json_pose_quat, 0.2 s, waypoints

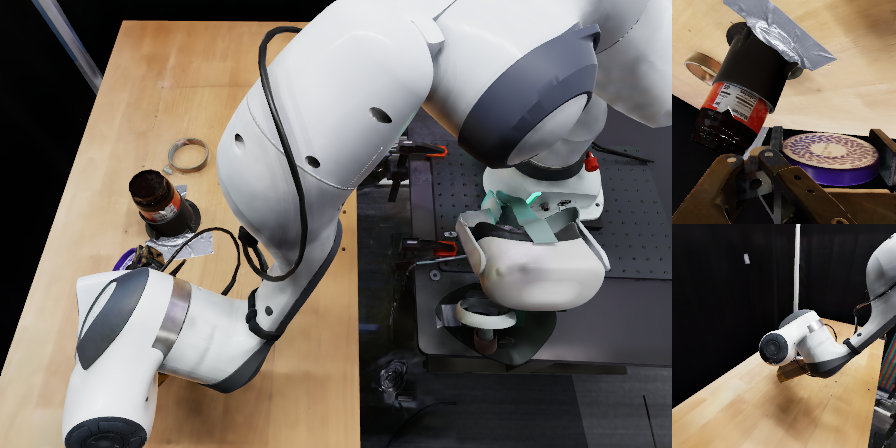R 669 246 104, 40 -71 -57, 64 67 -37, 66. Camera 320 480 745, 3 -46 -89, -100 -7 0
{"arm": {"position": [0.669, 0.246, 0.104], "rotation": [0.333, 0.254, 0.850, -0.319], "gripper": 0.066}}

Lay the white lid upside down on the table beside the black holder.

{"arm": {"position": [0.672, 0.248, 0.089], "rotation": [0.401, 0.452, 0.763, -0.231], "gripper": 0.027}}
